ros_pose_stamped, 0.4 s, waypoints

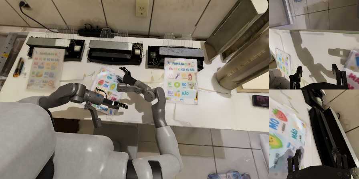R 463 -81 65, 57 78 -26, 61 -19 77, 72. L 253 -115 57, -4 -71 -71, 4 71 -71, 72. Camera 94 -201 762, 36 3 -93, 8 -100 0
right_pose: {position: {x: 0.4630, y: -0.0811, z: 0.0646}, orientation: {x: -0.473, y: -0.636, z: -0.610, w: 0.004}}
right_gripper: {position: 0.0724}
left_pose: {position: {x: 0.2527, y: -0.1148, z: 0.0568}, orientation: {x: -0.027, y: -0.924, z: 0.382, w: 0.010}}
left_gripper: {position: 0.0718}

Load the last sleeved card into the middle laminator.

right_pose: {position: {x: 0.4777, y: 0.0796, z: 0.0796}, orientation: {x: -0.359, y: -0.737, z: -0.571, w: 0.054}}
right_gripper: {position: 0.0721}
left_pose: {position: {x: 0.2525, y: -0.1148, z: 0.0565}, orientation: {x: -0.027, y: -0.924, z: 0.382, w: 0.010}}
left_gripper: {position: 0.0724}
